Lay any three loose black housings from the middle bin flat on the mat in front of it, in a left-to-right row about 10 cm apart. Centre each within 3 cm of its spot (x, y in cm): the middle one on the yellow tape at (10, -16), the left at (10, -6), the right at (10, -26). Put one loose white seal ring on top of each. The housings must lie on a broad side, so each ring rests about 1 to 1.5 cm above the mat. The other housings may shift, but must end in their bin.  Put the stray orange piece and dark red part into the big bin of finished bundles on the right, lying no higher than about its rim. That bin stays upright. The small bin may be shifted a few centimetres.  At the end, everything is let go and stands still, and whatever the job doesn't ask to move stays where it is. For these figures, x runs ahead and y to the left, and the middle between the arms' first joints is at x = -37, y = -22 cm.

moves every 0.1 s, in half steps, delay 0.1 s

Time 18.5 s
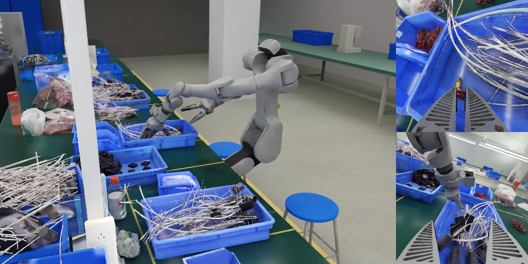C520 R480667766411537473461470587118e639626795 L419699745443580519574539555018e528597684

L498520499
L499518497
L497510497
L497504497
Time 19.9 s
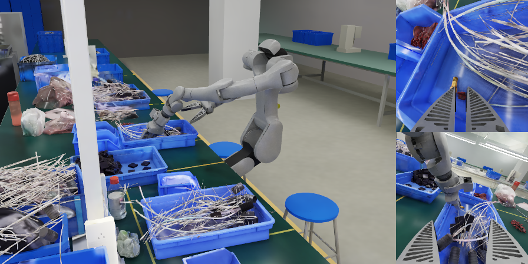C520 R480667766411537473461470587118e639626795 L419704745443580519574540555028e529599686

hold
hold
hold
L499472496
L499442491
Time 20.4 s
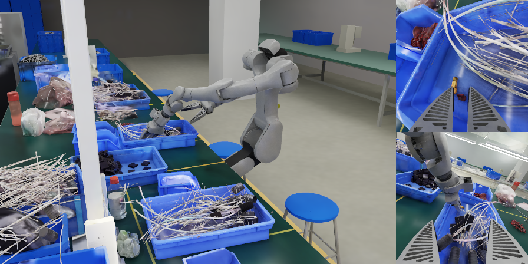C520 R480667766411537473461470587118e639626795 L419703745443580519574540554033e529598685

L497420478
L497414467
L494428447507494498500
L495444432515488495500
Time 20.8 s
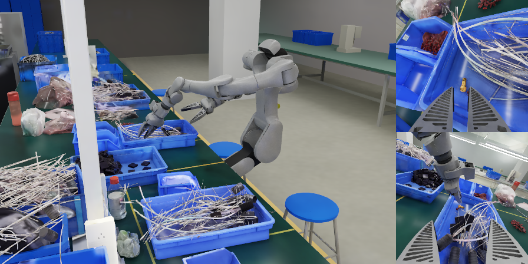C520 R480667766411537473461470587118e639626795 L419689741443580520574539555033e528593676

L495468402520482490507
L495482383523478489507
L496494369525476490508e528528398
L499498368527476489505e535530404
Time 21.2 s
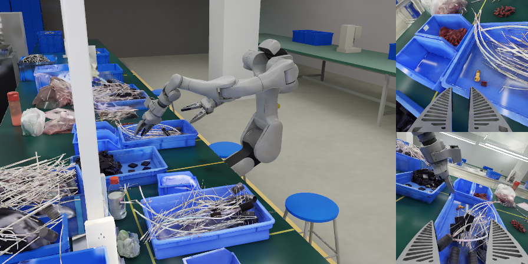C520 R480667766411537473461470587118e639626795 L418681723444579525568526568039e530592658

L502504365526476488507
L500500370526476488505
L496506392525478490506
L496516405522480491500
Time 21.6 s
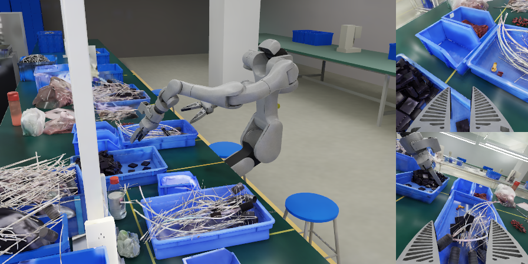C520 R480667766411537473461470587118e639626795 L417681699446578530557508582047e536595643

L499534427513490494500
L498548440505496498500
L498546459e506522496
L499538472
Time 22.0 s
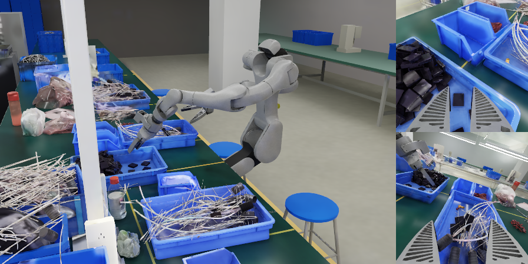C520 R480667766411537473461470587118e639626795 L417687686446578533552500585049e539597639

L500520494
L500506500
hold
hold
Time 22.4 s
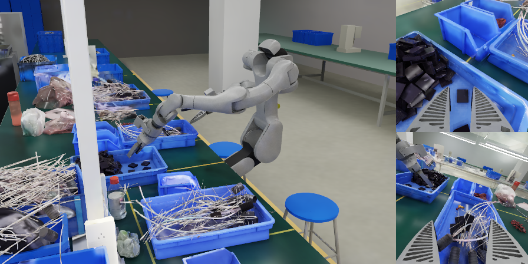C520 R480667766411537473461470587118e639626795 L417691682446578532551500586049e539600640

hold
L492526510
L486554516
L492562516
L496554511
L500542506
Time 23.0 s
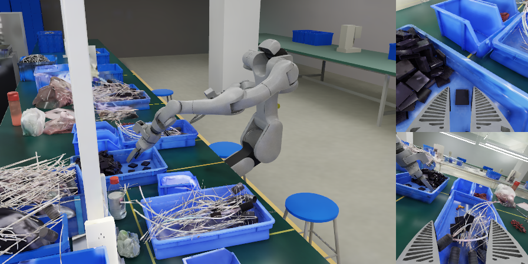C520 R480667766411537473461470587118e639626795 L415700684446578532552500586049e537602645

L501534504
L501520504500500500494
L501508503500500500494
L500500500500500500488
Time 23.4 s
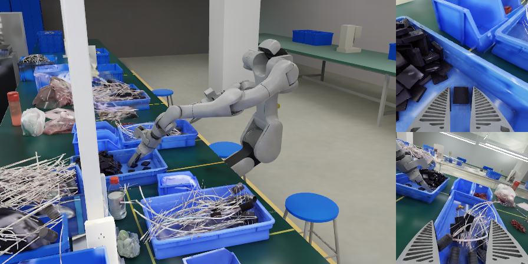C520 R480667766411537473461470587118e639626795 L415706685446578533552500586047e536604648

L498500499500500500488
L498500499499500502488
L498498499499500502488
L500500500500500500488
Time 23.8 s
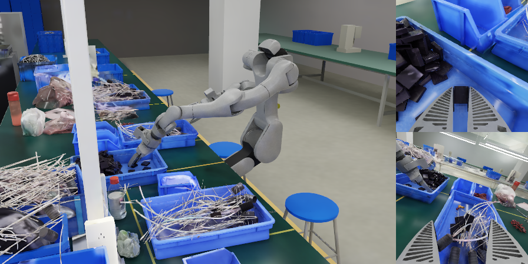C520 R480667766411537473461470587118e639626795 L415706685446578532552500586032e536605648

L500500500500500500494
L500498500500500500494
L500472500500500500494
L501446498500500500504
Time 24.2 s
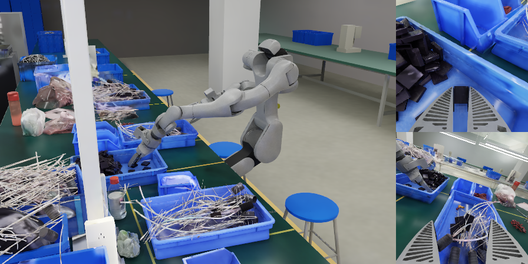C520 R480667766411537473461470587118e639626795 L415706685446578533552500586032e536605648

L504418495
L510408491
L513412488
L513424488
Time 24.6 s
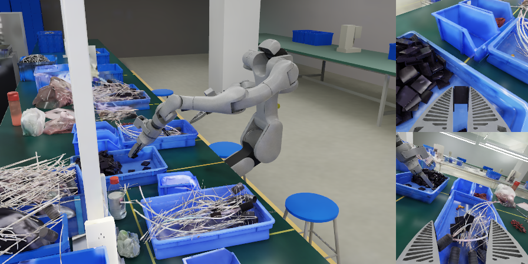C520 R480667766411537473461470587118e639626795 L416693685446578533552500585032e538600641

L507456492e511494483
L501484496e504504495
L506506502
L505504504
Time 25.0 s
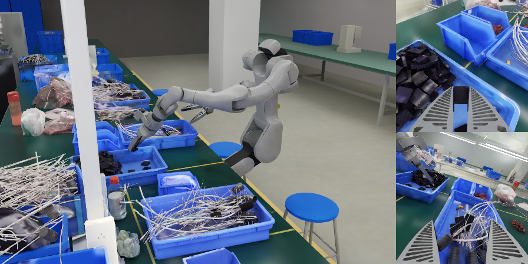C520 R480667766411537473461470587118e639626795 L417683682446577532552501586032e540598637

L503502503
hold
hold
hold
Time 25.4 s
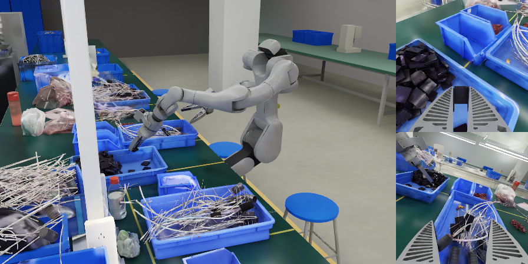C520 R480667766411537473461470587118e639626795 L417683683446578532552500586032e541599636

hold
L528490510
L557482518
L590490526501498498500
L608498531501494498500
L617512534499492497500
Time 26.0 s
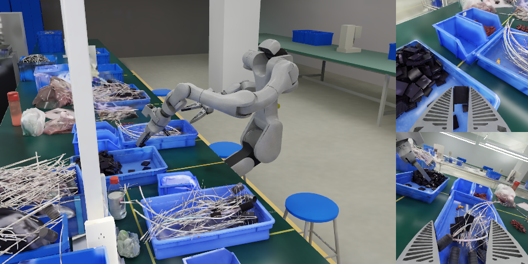C520 R480667766411537473461470587118e639626795 L426679687445577532551501586032e547603630

L622524538499492496500
L623540542499494496500
L622550544501496496500e566566488
L625566549501498496500e570550483
